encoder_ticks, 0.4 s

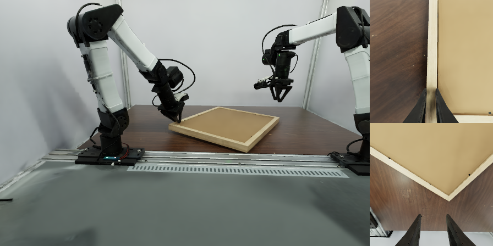R joints 26 113 102 -79 0 -66, 336 -234 133, 0 0 -100, 100 4 0, 44. L joints -37 80 37 -16 -2 -4, 257 213 47, 42 -28 -86, -54 -84 0, 18. Camera -560 130 303, 95 6 -31, 6 -100 0
2344,3332,3206,1150,2043,1292,44,1624,2958,2469,1861,2023,2008,18

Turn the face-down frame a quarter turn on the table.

2344,3332,3206,1150,2043,1292,44,1383,2959,2472,1748,1804,1562,5
